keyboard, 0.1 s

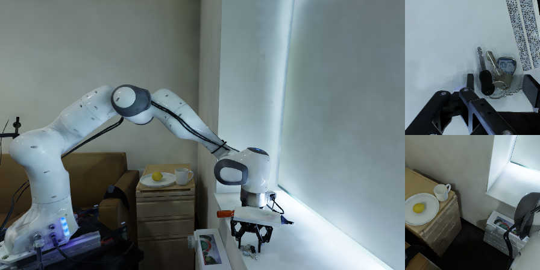R 162 482 630, -5 100 0, -97 -4 22, 62. Camera 496, 0 14 99, 100 0 0

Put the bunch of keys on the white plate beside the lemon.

> x4
